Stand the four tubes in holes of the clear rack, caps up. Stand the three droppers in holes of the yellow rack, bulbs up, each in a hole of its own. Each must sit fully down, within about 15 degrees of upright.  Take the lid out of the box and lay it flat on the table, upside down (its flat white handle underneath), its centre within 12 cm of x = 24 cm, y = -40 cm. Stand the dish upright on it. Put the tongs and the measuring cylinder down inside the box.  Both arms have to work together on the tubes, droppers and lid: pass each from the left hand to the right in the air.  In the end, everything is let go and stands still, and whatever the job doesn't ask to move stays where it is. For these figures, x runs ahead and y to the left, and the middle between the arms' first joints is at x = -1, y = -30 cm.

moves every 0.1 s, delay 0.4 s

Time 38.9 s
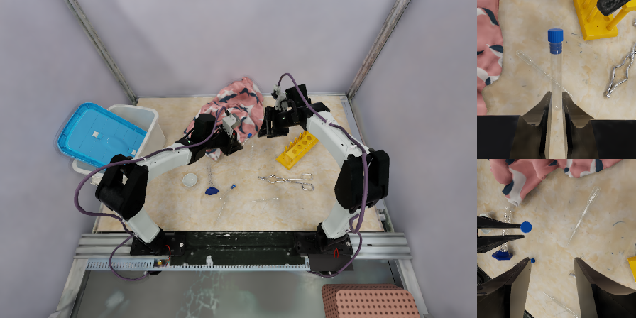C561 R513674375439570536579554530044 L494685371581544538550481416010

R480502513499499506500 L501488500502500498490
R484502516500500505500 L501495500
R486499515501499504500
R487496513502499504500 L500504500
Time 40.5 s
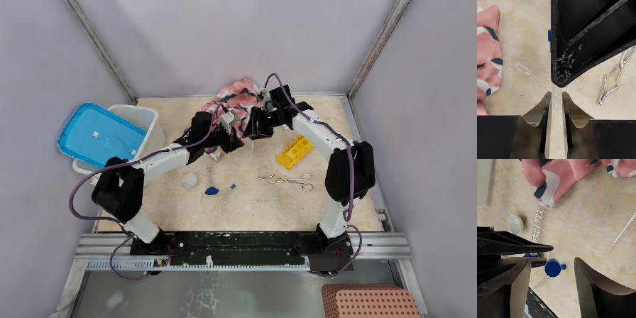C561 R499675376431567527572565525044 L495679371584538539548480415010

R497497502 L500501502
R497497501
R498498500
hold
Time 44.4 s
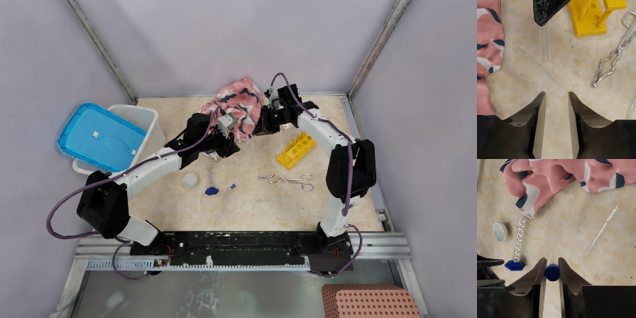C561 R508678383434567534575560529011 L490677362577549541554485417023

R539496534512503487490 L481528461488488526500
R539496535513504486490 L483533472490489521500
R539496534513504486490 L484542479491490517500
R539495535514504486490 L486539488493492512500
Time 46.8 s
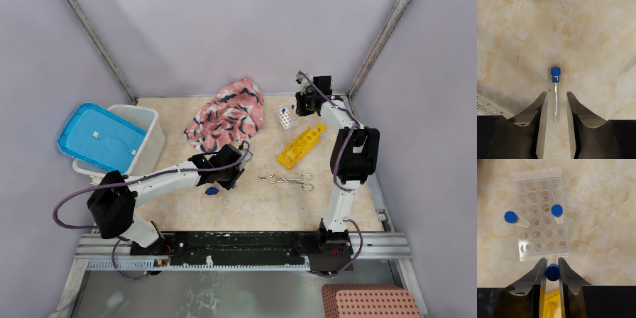C561 R557690419476569568594500533011 L483700337537587533570498428020

R502486511504502500490
R502486511504502500490
R501488509504502500490
R501492505502502500490
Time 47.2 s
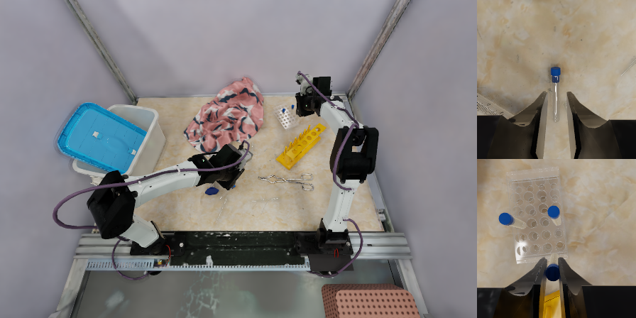C561 R558691420477569568594499533011 L483700337537587533570498428020

R501497502
R500498501
hold
hold
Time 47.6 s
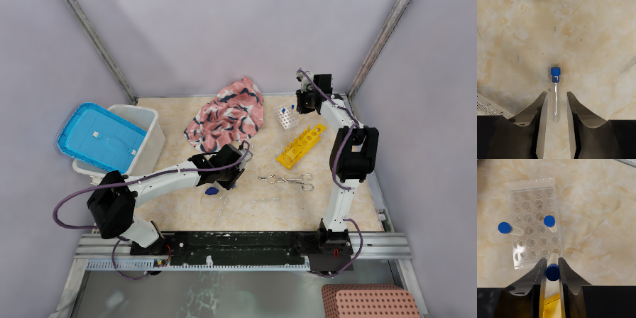C561 R558688422477567570595498532011 L483700337537587533570498428020

R499501499
R499501499
hold
hold
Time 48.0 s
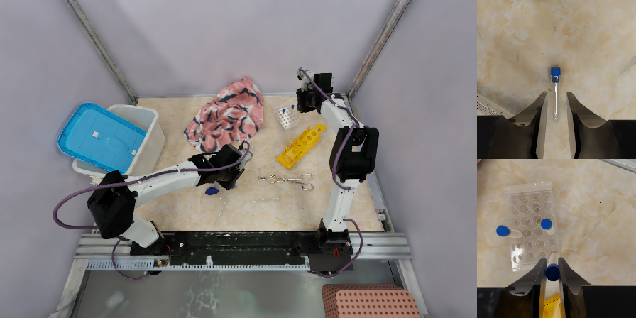C561 R559687423478567571595497532011 L483700337537587533570498428020

hold
hold
hold
R500503499 L499504499499500501500
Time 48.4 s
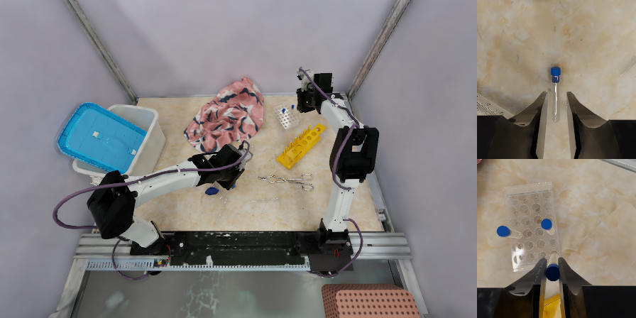C561 R559687423478566571595498531011 L483700337537587533570498428020

R500505498 L498509499498500503500
R500511498498500500490 L496519497496499505500
R500516498497500500490 L493528495494499508500
R500522499496500500490 L493530495493499508500
R500526500495500500490 L493528495494499508500
R497526503495500500490 L495520496496499505500
R495524505496499500490 L496514497497499504500
R495516505 L495518497496499505500
R497510504 L495522496495499506500
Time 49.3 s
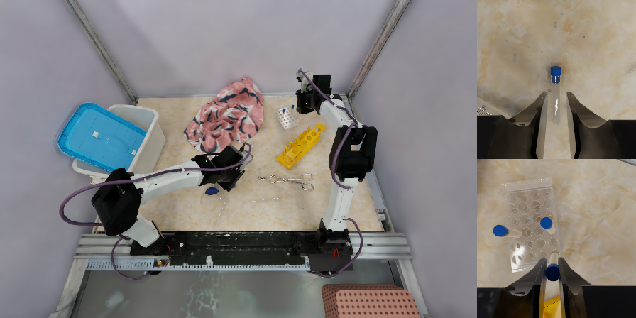C561 R559691423478568570595499531011 L483704337533589530570498428020

R497503502 L494527495494499507500
R497499502 L493528495494499508500
R497499502501499500516 L493524495495499507500
R497498502501499500516 L494521495495499506500
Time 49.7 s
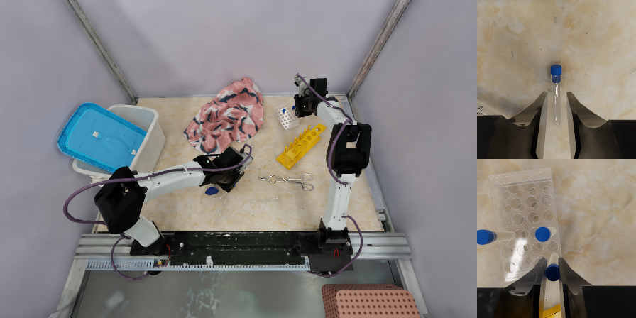C561 R559699424478572566595500531011 L482707336531590529570499428020

R497499502501499500515 L491515493497499504500
R497499501 L488512490497499504500
R501494496 L484510485498499503500
R504489492500500500500 L483504483
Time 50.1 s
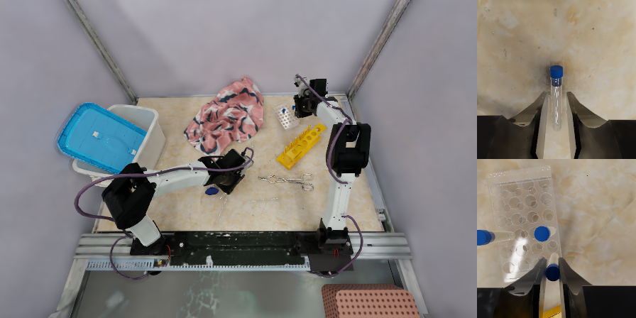C561 R559699424478572566595500531012 L481711335527593526570499428020

R505478483 L482503483
R506466473499500501500 L484503485
R504466473 L490503492
R495462469499499504500 L493505495498498502500
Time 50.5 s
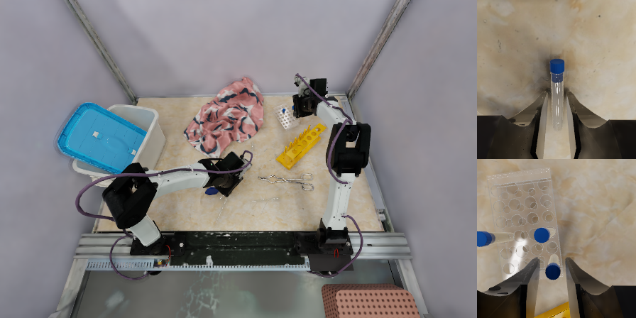C561 R559699424478572566595500531026 L479714333525594524570499428020

R487465468498498506500 L494508494497498503500
R479476461493497509518 L494509494496499504500
R474481458491497510518 L493510493496499504500
R469483457490496511514 L494510493496499504500
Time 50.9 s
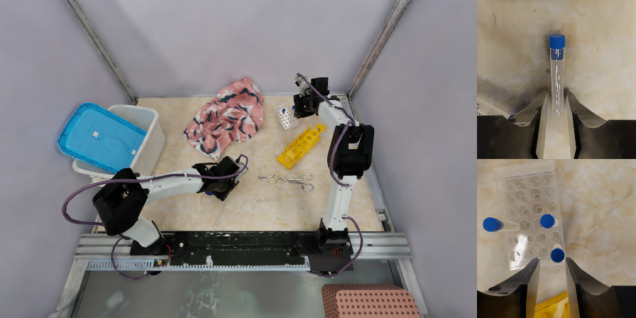C561 R558694421478572566595500531026 L475714329526593525569500428019

R466483455490496512500 L494510494496499504500
R466481455490496513500 L493510494496498504480
R468481456490496513500 L493510494496498504480
R468482456491496513500 L494507494497498503488
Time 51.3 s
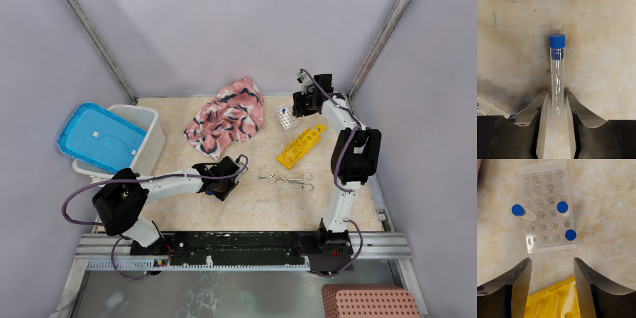C561 R556688415475572564595506531043 L475714329526593525569500428019

R468484455490496512500 L495505495497499502490
R467486454490496512500 L497493499500499499490
R467485454490496512500 L500482503502499495490
R469486457491497512500 L502469510505500490490
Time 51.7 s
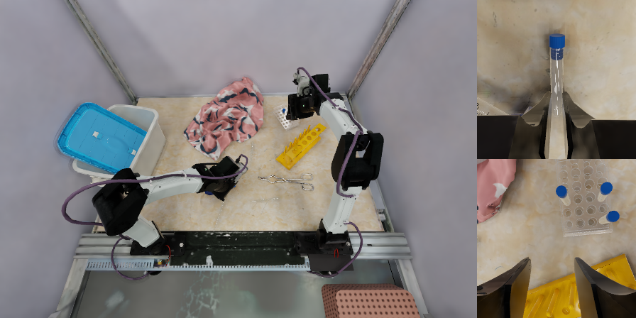C561 R548684408467574559593516532044 L475714329526593525569500428011

R472487458491497512500 L506457517507501485490
R476488463492497510500 L508455519508502484490
R477488463492497510500 L510457525508503483490
R476488462491497510500 L514459529509505482490
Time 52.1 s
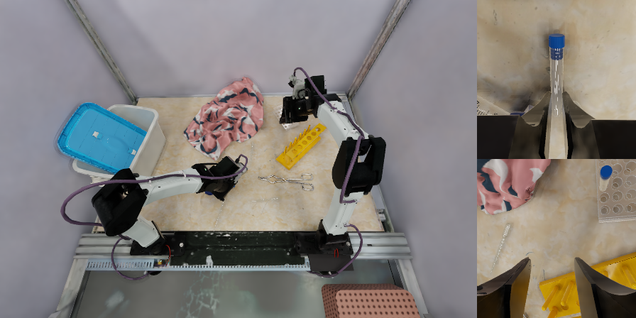C561 R538681398458574552590528533044 L474713329526593525570500428011

R479489464492497509500 L516463528508506483490
R476488462492497510500 L523461537511507480490
R474487460491497511500 L529459543513507478490
R472487456490497512500 L534456550515508475490
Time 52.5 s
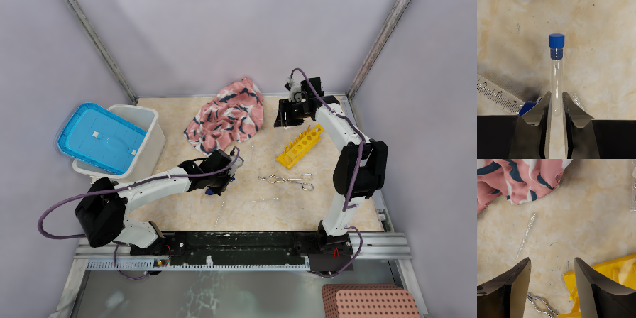C561 R532679392452573548587536532044 L475703333537588530570495428011

R470486456490496512500 L536455554516508474490
R470486455490496512500 L537457554516509474490
R470486455490496512500 L536459554516509475490
R471486455490496513500 L536458554516509475490
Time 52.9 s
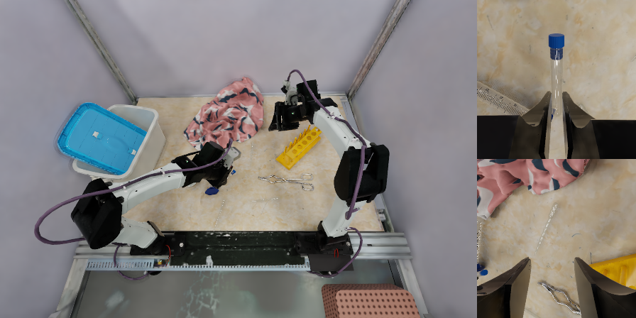C561 R525677385446572543584544531044 L477699340548581532567489426011

R471486456490497513500 L535456554517509474490
R471488466491497512500 L534454553517509474490
R471490477493497511500 L532454550517508475490
R473495493496498508500 L527457541515507479490
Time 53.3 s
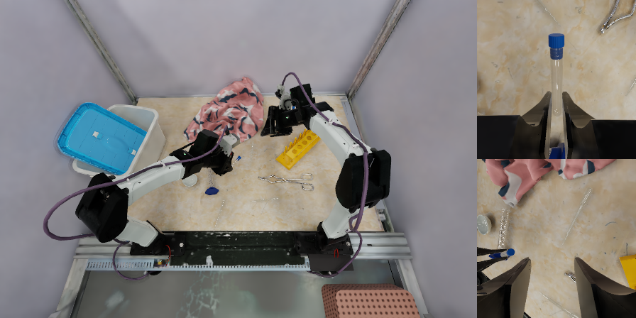C561 R517674378440570538580553530044 L483694350562570536562484423011

R476499504497498506500 L522461531513506483490
R480503511498499504500 L516465522511505487490
R484503511499499504500 L512469518509503489490
R487501509500499503500 L509473516507502491490
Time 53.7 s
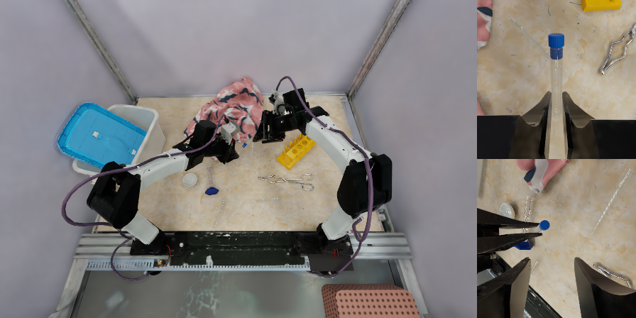C561 R509672369433568531574562526044 L489690363575555538556479420011

R489498507501498503500 L507476515506502493490
R489497508501498503500 L506477514506501494490
R490499508501498503500 L505478514506501494490
R491500506 L505479513506501494490
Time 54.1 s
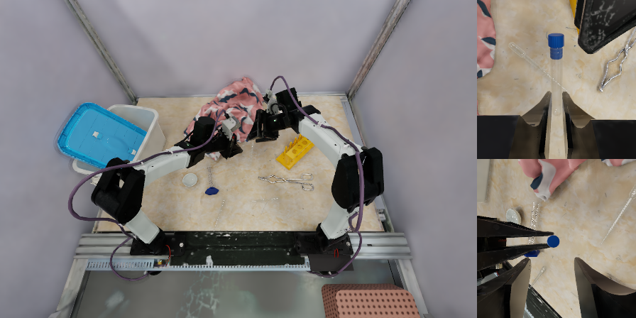C561 R503674372431567529573564524044 L493686367581545538551480416010

R491499505 L504481512505501495490
R492497503 L503487508504501496490
R492497502 L502494503
R493497501
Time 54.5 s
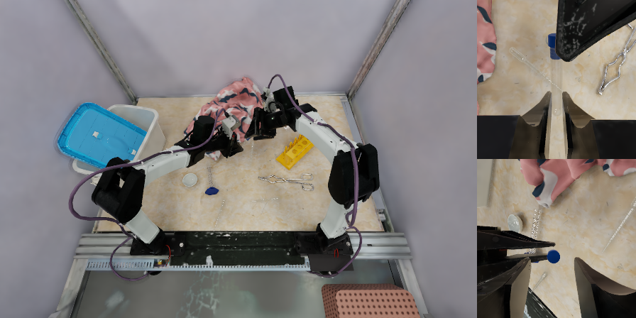C561 R501675375431566529572565524044 L494684368582543538550480416010

R494497501 L500503499
R494497500 L499504499
R495497498 L499503499
R496497498 L499502499
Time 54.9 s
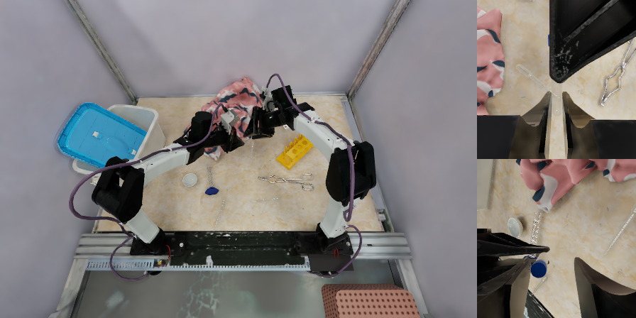C561 R500675377430566529572565524044 L495679371584537539548482414010

R496497498 L499502499
R496497498 L499502499
R497497498 L499502499
R497497498 L499502499
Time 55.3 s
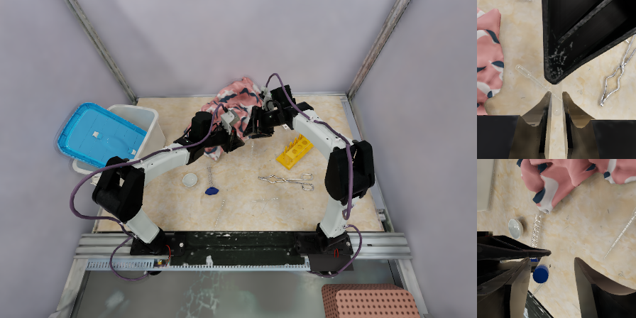C561 R499675377430565529572565524044 L495679371584537539548481414010

R498498498 L499502499
R499498499 L499502499
L499502499
L499502499
L499502499
L499502499
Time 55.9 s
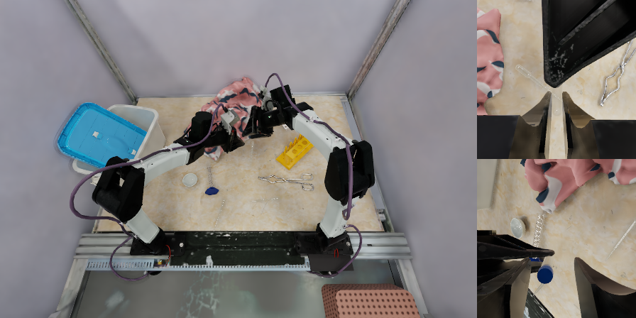C561 R498675377429564528570566525044 L495679371584537539548481414010

R500499499 L499502499
R499498498 L499502499
R499498498 L499502499
R499497498 L499502499
R500497498 L499502499
R500497499 L499502499
R501498499
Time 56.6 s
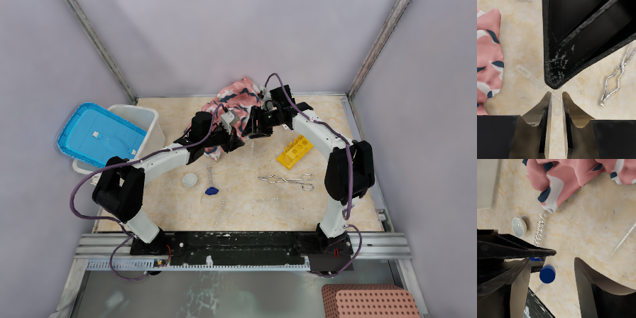C561 R498675377428564528570567526044 L495679371584537539548481414010

R501498499
R501498499
R501498499
R501498499500501499460
R501498499500501499460
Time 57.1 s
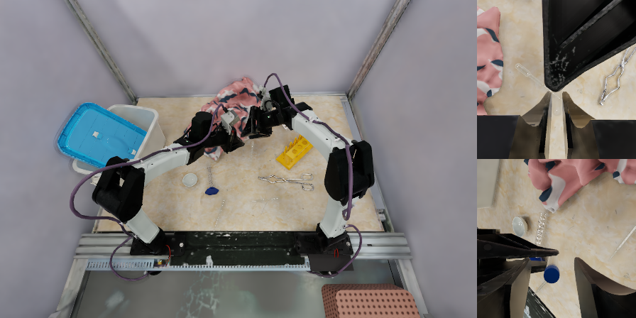C561 R497674376428564528570567526044 L495680371584537539548481414010

R502498500500501499468
R502498500500501499490
R502498500500501499490
R502498500500501499490
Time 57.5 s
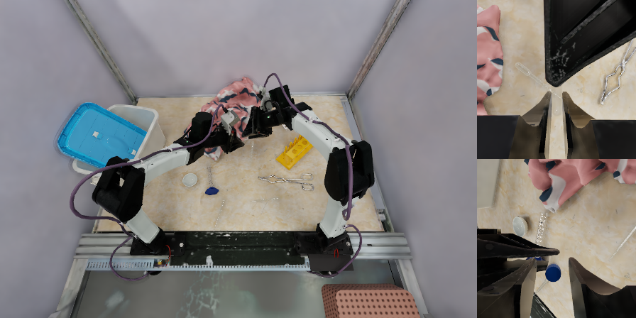C561 R497674376428564528570567526022 L495680371584538539548481414010

R502498500 L499498500500500500514
R502498500 L498498499500500500514
R504498502 L492496495500500501513
R506499503501501499490 L486493490
R513501509504501497490 L490493481501503505500
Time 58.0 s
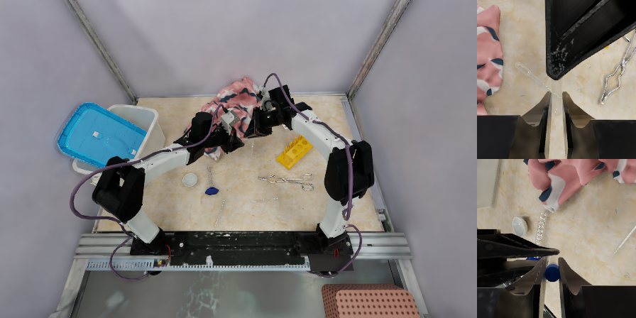C561 R497674376429564528570567526011 L495680371584538539548481414011

R520503515506502494490 L497492474502506508500
R529505523510503491490 L511497467502509512500
R537507530513503488490 L520506462502511517500
R542510533515503485490 L527510459502513519509
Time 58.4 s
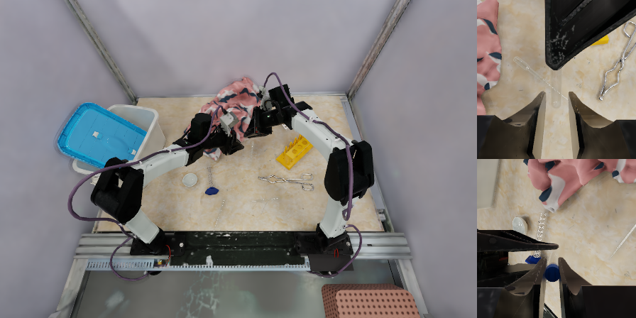C561 R498674376429565528571566525011 L493681369583540539549480415023

R543511534515502484490 L528506464503513520509
R542513534515502483490 L526504469504512519506
R542515535515501483490 L525508470503511520500
R543518535514502483490 L524516468502511521500
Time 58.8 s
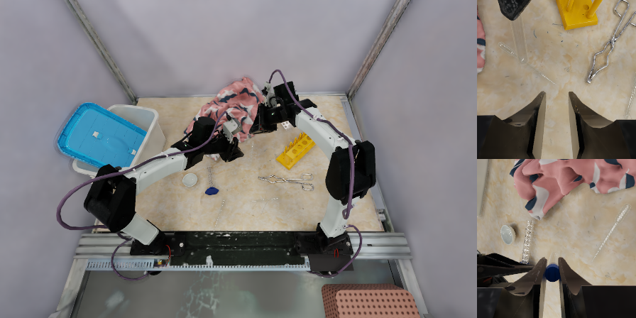C561 R504674382435567535576559527011 L495682359581549532545483412024

R543519537514502483490 L523520466501511523500
R543519540515502483490 L523519466501511523500
R542519542516502482490 L523516467502511522500
R542519543516502482490 L522515467502511522500
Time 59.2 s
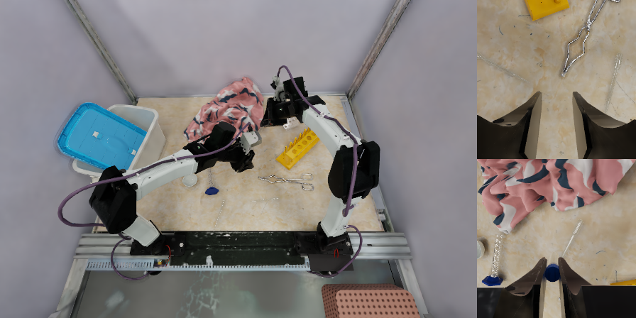C561 R516674390446570547584545530011 L504683348576561523535492407032

R542518544516502482490 L521516466502511522500
R541518543515502483490 L519517469501510520500
R539518540514502484490 L514518474501509518500
R532515534512501487490 L508516481501507515500
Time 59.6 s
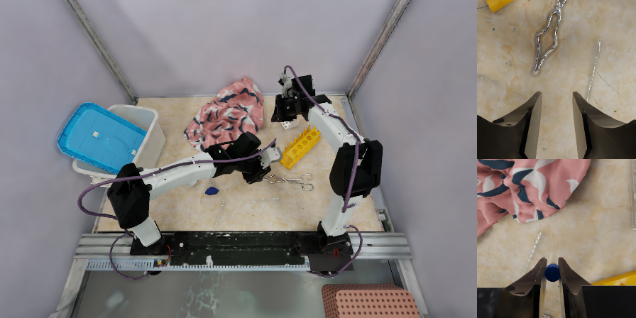C561 R528676398458570557590529532011 L512688336564575515525498403032

R526516530510501489490 L504516489501505511500
R521518526508500490490 L503515494502504507500
R518521523506500491490 L503515496502503504500
R517522520505500492490 L505514497502503503500
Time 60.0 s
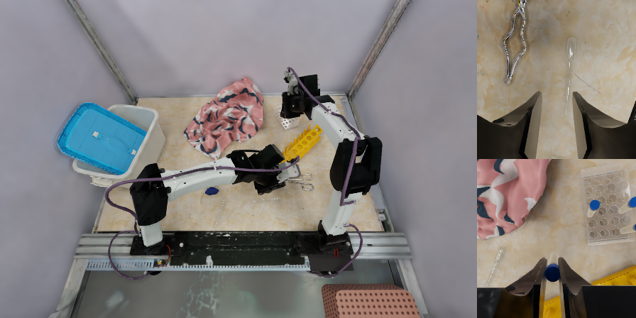C561 R538679407468568566594513531011 L519692327552585509515501401032

R514520516504500494490 L505512496501503502500
R511519513503500495490 L505513496501503502500
R509522511501500496490 L504512497501503502500
R508526509499500496490 L504512497501503502500
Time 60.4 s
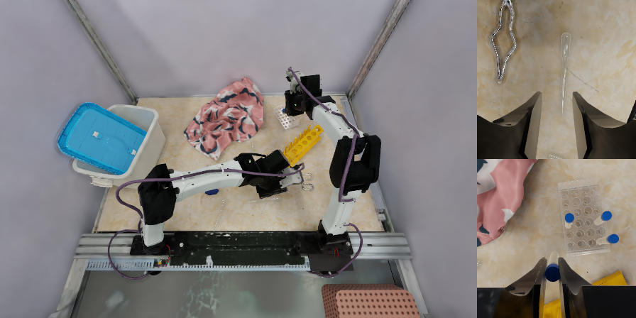C561 R543680412474566571595505531011 L519696325546588509514503401032

R507530509498500496490 L503513497500503502500
R507527508498500497490 L503513496500503502500
R507523508499500497490 L502512496500503502500
R507518508 L503510496500503502500
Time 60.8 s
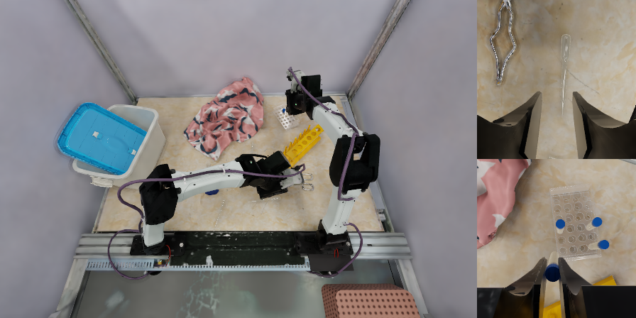C561 R544680414475564573595501531011 L520697325546588509514503401032

R507516508 L503510496500503501500
R507515508 L503509496500503501500
R507516508 L503509496501503501500
R507515508 L503508497500503502500
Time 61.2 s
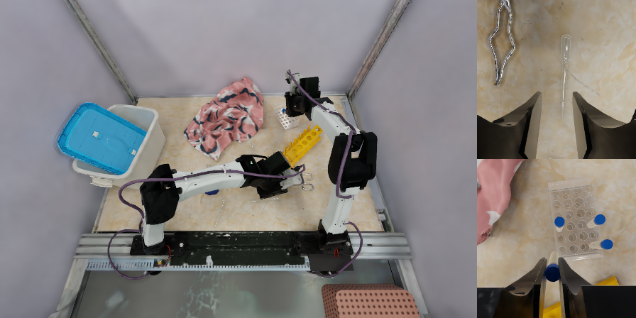C561 R544684414476566571595502531011 L520697325546588509514503401032

R506515508 L502505497
R506514506 L501502499
R504510504 L501497501
R502503502 L501495501
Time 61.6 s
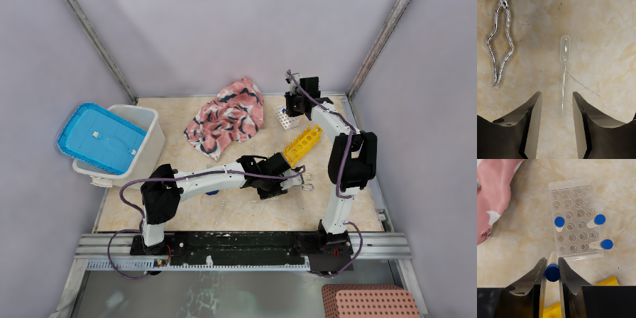C561 R544684415476566571595501531011 L520699324546589509513503401032

L501495501
R500501498 L501495501
R500502497 L501495501
R500502497 L501495501
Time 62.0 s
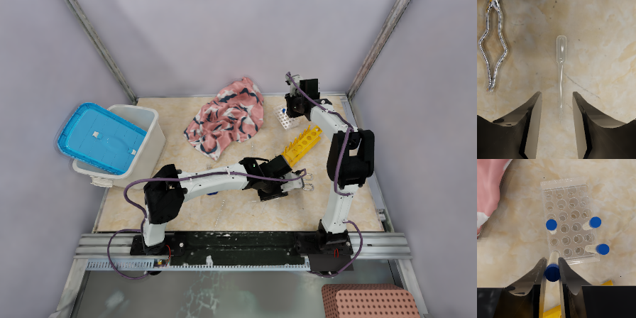C561 R546688417477566571595499531011 L520701324544589508511503401032

R500503497 L501495501
R499503497 L501496501
R500503497 L501497501
R499501497 L500498500
R499500498
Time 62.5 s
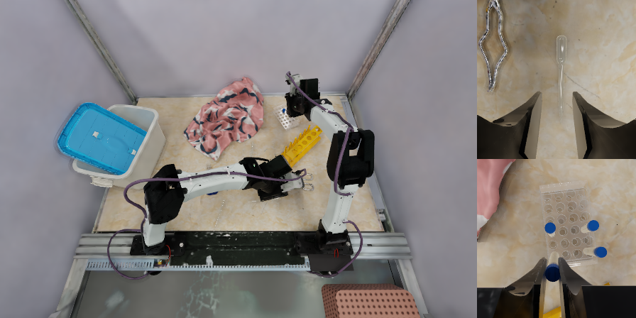C561 R546687417477566572595499531011 L520701324544589508511503401032

hold
hold
R500499498 L499503500
R500500497 L498508499499500501500
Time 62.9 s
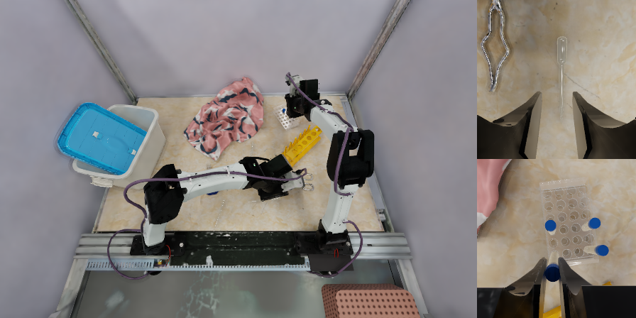C561 R546688417477566571595499531011 L520700324544589508511504401032

R501500496 L496521498498499504500
R501498497 L493533497497499507500
R501495499 L491542496496499509500
R500491501 L490548496495499511500
R500490502 L490542496496499509500
R501490502 L491534496497499507500
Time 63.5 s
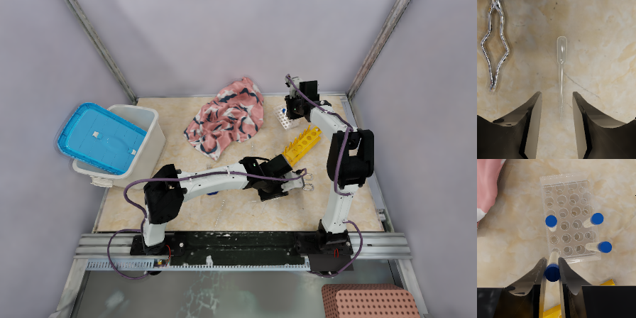C561 R546690415478568570595499531011 L520701324544589508511503401032

R500490502 L492526497498499506500
R500490502 L492524497498499505500
R501493502501500500490 L492525497498499505500
R501496501 L492524497498499505500
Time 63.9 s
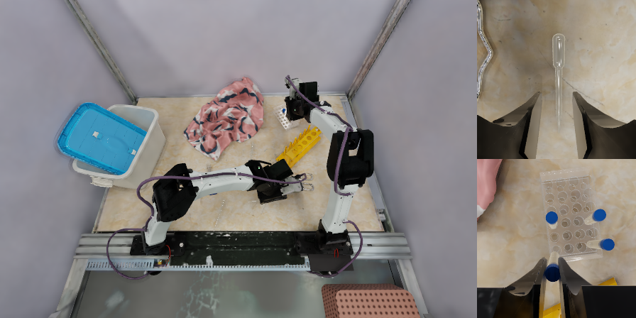C561 R546691415478568570595499531011 L519709323537593505511501401032

R501502501499500500490 L493520497498499504500
R500508501498500500490 L493518497498499504500
R498515503497500500490 L493517497498499504468
R495521505496499500490 L493517498498499504468
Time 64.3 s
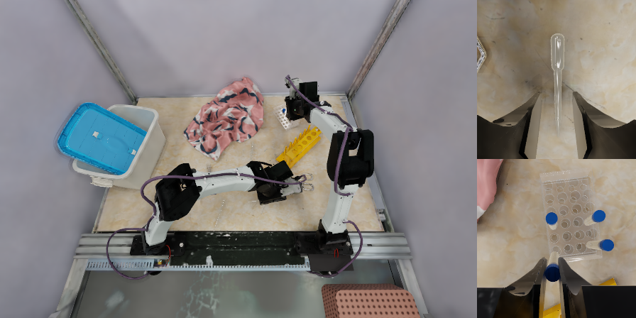C561 R546691415478568570595499531011 L518712323535594504511500401032

R494526507495499499490 L493517498498499504479
R494531510494499499490 L494516498498499503495
R495528510495499499490 L494511498499499502495
R496525507495499499490 L495506498499499501495
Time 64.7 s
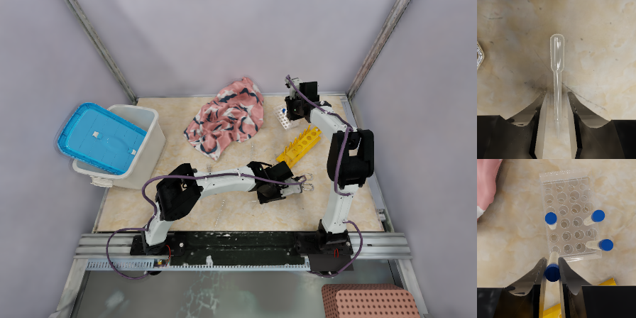C561 R546691415478568570595499531011 L518713323535594504511500401021

R496517504496499500490 L495493503500498497495
R497510505 L494480508501496493495
R497509505498500500516 L489469515502494489495
R497510504498500500516 L486458521502492485495
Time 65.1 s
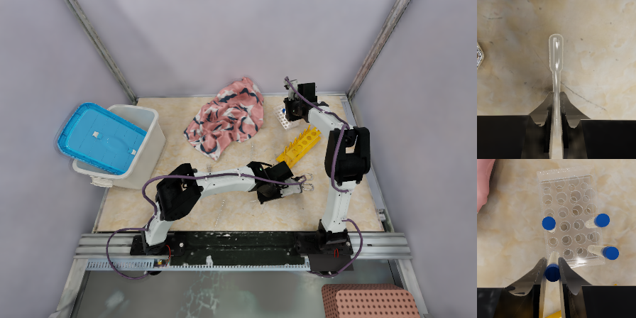C561 R546695417478569568595500531011 L518713323535594504511500401005

R497511504498500500515 L487452524502491483495
R497510502 L493443530503491478495
R498508500 L497441532504491475495
R498503499 L498450526503493478495
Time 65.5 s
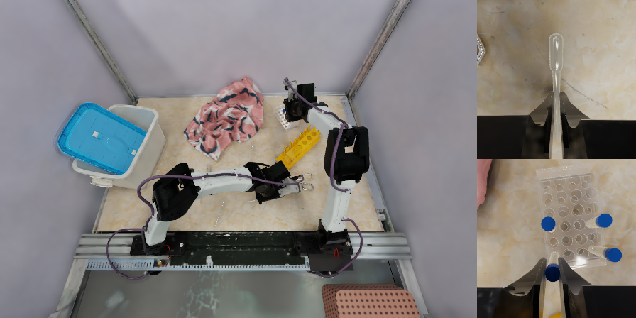C561 R546696417478570568595500531012 L517713323537593505511500401005

R502491493 L496455530504492478495
R506482487 L495458533504492477495
R505471477499500501500 L492458536504492475495
R503460467498500503500 L491455541505491474495
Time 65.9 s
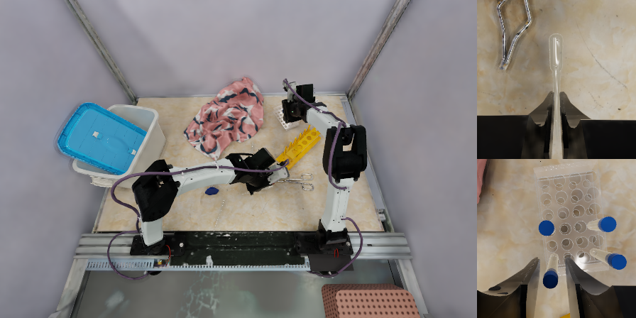C561 R546699418478571567595500531026 L511705331546588509521499402005

R501460469499500503500 L499456532505494477495
R491462466499499507500 L501455530506495477495
R481472462496498511500 L499455531506495476495
R473483454492498514518 L494454535506493474495
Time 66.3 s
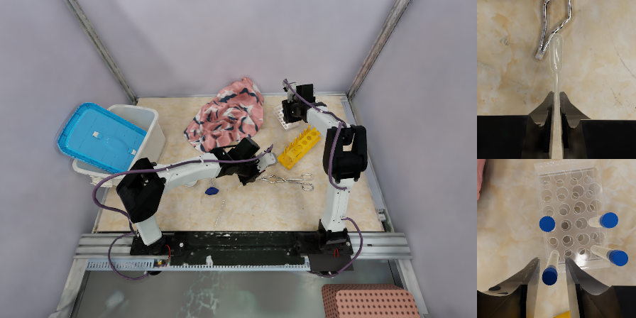C561 R546698416478572565595501531026 L505700341558580516532495405005

R468483450490497516518 L490451542507491473495
R463480450491497518514 L490447545508490472495
R461477450492497519500 L492446542509492472495
R463478449492498520500 L495447536509494474495
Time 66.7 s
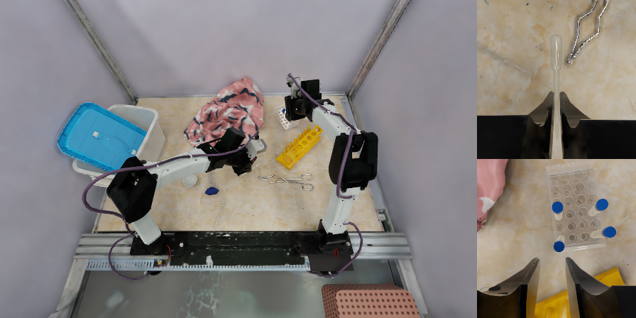C561 R545687410475570567595504531028 L502697351568571522539491408005

R463480449491498519500 L496448531509495476495
R464482449491498519500 L501453521508498481495
R464483450491498519500 L503459512508500486495
R464484449491498519500 L505466504507501490495
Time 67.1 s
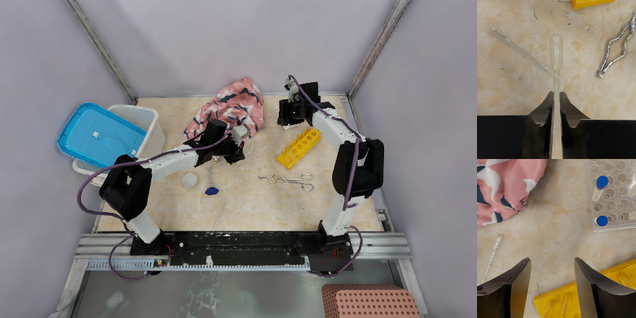C561 R536683400465570562593519532044 L495692364576557532549484414005

R465483451491498519500 L504470501506501492495
R465481453492498520500 L503473501505501494495
R465480455493498520500 L502473500505501494495
R465480456493498520500 L502474501506501495495
